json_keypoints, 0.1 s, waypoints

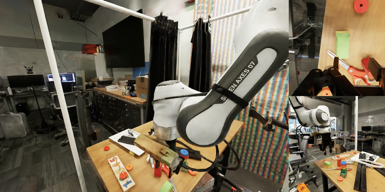R 349 186 122, 6 -1 -100, 99 13 5, 51. Camera 114 478 511, 73 -64 -24, -66 -75 -3
{"arm": {"points": [342.6, 187.1, 242.1, 314.1, 181.5, 120.4, 384.6, 190.5, 124.2]}}

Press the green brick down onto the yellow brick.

{"arm": {"points": [335.4, 186.6, 244.4, 303.3, 180.9, 123.5, 373.8, 191.4, 125.3]}}
